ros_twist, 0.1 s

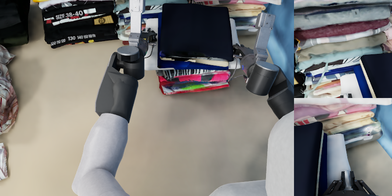R 597 -166 140, 83 -14 -55, -26 -95 -15, 10. L 693 143 144, 85 -26 -47, -24 -97 9, 10. Camera 16 211 873, 49 -5 -87, -10 -100 1

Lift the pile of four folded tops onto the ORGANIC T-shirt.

right_twist: {linear: {x: 0.000, y: 0.000, z: 0.000}, angular: {x: 0.00, y: 0.00, z: 0.00}}
right_gripper: {position: 0.000}
left_twist: {linear: {x: 0.000, y: 0.003, z: 0.007}, angular: {x: 0.00, y: 0.00, z: 0.00}}
left_gripper: {position: 0.000}
